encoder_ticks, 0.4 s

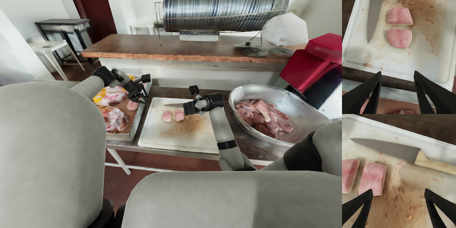R joints 3 -1 -17 -123 2 79 6, 565 -57 97, 64 16 -75, 25 -97 0, 81. L joints -34 50 -25 -95 6 21 -77, 572 198 161, 7 -57 -82, -99 -13 1, 50. Torso joints 709. Base. Camera 64 61 575, 69 0 -72, 0 -100 -1
2080,2039,1851,653,2073,2952,2112,81,1656,2612,1761,970,2115,2289,1176,50,709,0,0,2048

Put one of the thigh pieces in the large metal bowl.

2080,1970,1785,724,1994,2943,2102,82,1656,2612,1761,970,2115,2289,1176,50,709,0,0,2048
